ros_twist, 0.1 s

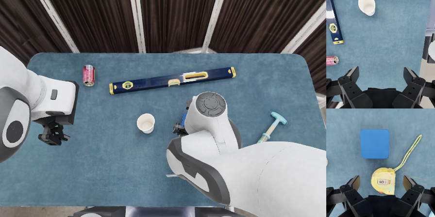R 350 -118 85, 0 0 -100, -17 -98 0, 85. L 333 254 308, 2 -1 -100, -100 -2 -2, 85. Camera 172 -12 846, 36 1 -93, 2 -100 0

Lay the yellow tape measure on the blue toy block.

right_twist: {linear: {x: -0.057, y: -0.001, z: -0.034}, angular: {x: 0.00, y: 0.00, z: 0.00}}
right_gripper: {position: 0.085}
left_twist: {linear: {x: 0.000, y: 0.000, z: 0.000}, angular: {x: 0.00, y: 0.00, z: 0.00}}
left_gripper: {position: 0.085}
